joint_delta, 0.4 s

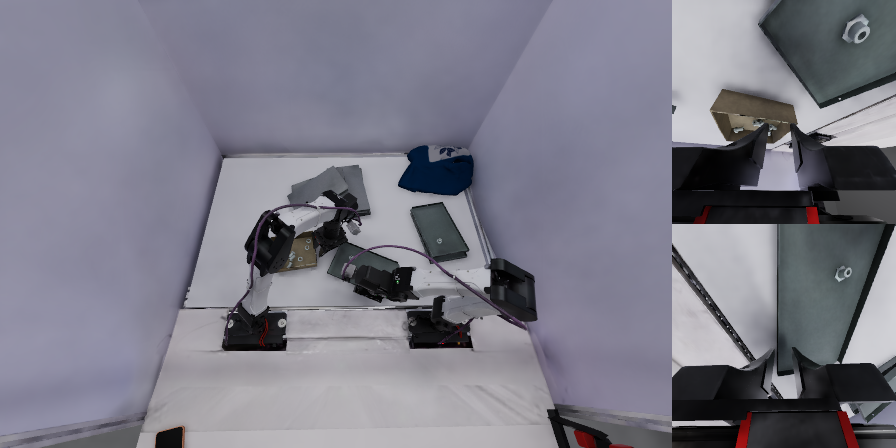R joints 72 73 33 -25 13 -2, 110 -87 36, 33 33 -89, 91 -35 21, 29. L joints -43 118 91 -71 -1 16, 246 93 65, -9 11 -99, -86 -51 2, 37. Camera -167 40 969, 50 -1 -87, -1 -100 0

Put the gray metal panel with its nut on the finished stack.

R427544553554389509504 L599421389571501470496
